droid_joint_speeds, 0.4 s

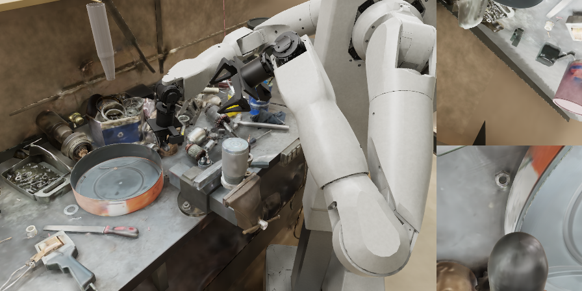R joints -62 -20 79 82 34 -23 83, 616 43 147, 17 -4 -98, 78 62 11, 21. L joints 11 57 -11 -154 -60 -4 91, 404 210 431, 79 -3 -61, -30 84 -44, 89. Camera 322 976 833, 9 -80 -59, -99 -11 0

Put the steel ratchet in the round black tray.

[-0.08, 0.34, 0.00, -0.54, 0.04, -0.44, -0.01, 1.00, 0.00, 0.00, 0.00, 0.00, 0.00, 0.00, 0.00, 0.01]
